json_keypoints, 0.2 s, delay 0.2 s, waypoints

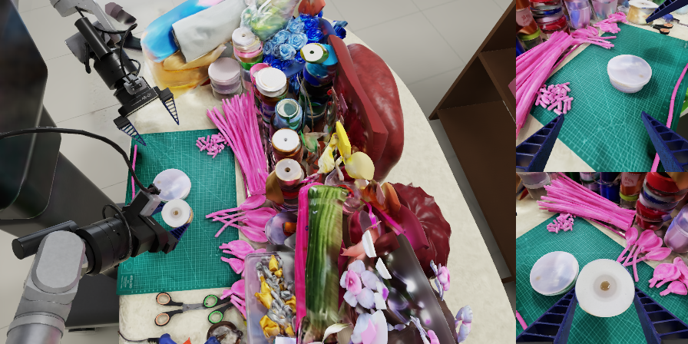R 254 -87 109, 56 54 -63, 70 -72 0, 67. L 200 161 80, 50 -71 -49, -82 -57 1, 102. Camera 435 -368 886, 2 44 -90, 100 -7 -2
{"right": {"points": [187.6, -152.0, 184.7, 223.8, -56.1, 108.5, 284.9, -118.8, 108.9]}, "left": {"points": [141.0, 247.1, 139.1, 150.5, 126.5, 80.2, 250.4, 196.2, 79.5]}}

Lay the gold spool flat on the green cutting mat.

{"right": {"points": [167.8, -175.2, 165.6, 223.5, -99.4, 87.6, 253.2, -134.9, 88.0]}, "left": {"points": [140.2, 246.9, 138.4, 149.8, 125.6, 80.1, 250.9, 196.3, 80.2]}}
